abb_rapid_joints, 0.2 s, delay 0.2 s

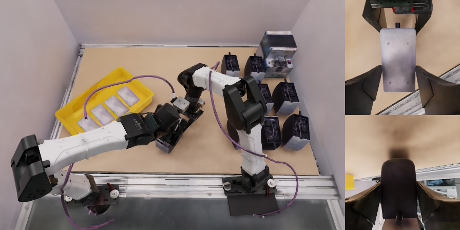R joints 28 123 92 -72 -27 65, 251 -48 64, -40 30 -87, -63 -78 2, 61. L joints -64 85 64 -31 -17 -19, 197 -6 141, 52 -40 -76, -63 -78 -2, 60. Camera -117 -5 842, 47 -2 -88, -6 -100 -1
T_ROB_R: MoveAbsJ [28.1,122.7,92.4,-71.6,-26.9,64.8], vmax, fine, tool0;
T_ROB_R: g_MoveTo 61.2;
T_ROB_L: MoveAbsJ [-64.1,84.7,64.3,-31.1,-16.5,-18.5], vmax, fine, tool0;
T_ROB_L: g_MoveTo 60.4;

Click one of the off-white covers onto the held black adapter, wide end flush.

T_ROB_R: g_MoveTo 40.6;
T_ROB_L: MoveAbsJ [-64.0,84.6,63.9,-31.4,-16.2,-18.8], vmax, fine, tool0;
T_ROB_L: g_MoveTo 40.3;
